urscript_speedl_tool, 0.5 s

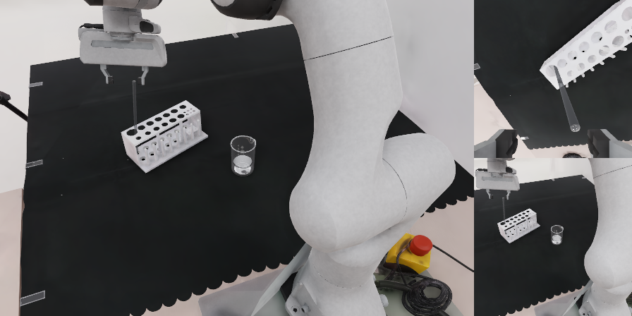R -268 488 761, -4 89 -45, 99 7 7, 61. Camera 742, 1 71 71, 100 -2 0

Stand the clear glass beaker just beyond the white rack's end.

speedl(in_tool([-0.068, 0.224, 0.090, -0.29, 0.29, -0.95]), a=5)
rq_move(97)
